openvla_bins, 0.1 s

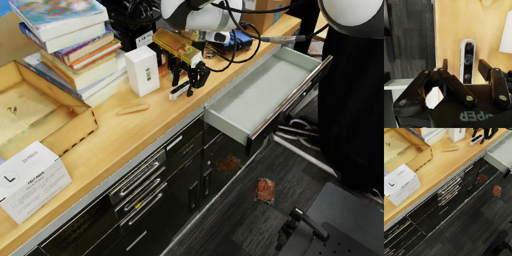R -29 -117 890, -22 76 62, -73 -55 41, 55. Camera 935, 0 -69 -73

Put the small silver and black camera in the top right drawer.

128 128 128 129 128 128 43
